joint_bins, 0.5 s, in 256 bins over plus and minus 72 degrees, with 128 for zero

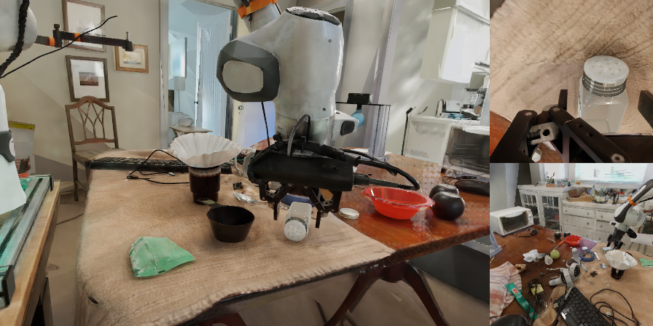R joints -41 29 11 -122 29 152 -103, 523 -263 29, 22 22 -95, -70 71 0, 73. Camera 199 -655 243, 46 86 -22, 89 -45 6

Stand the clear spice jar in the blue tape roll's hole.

128 128 127 128 129 128 128 212
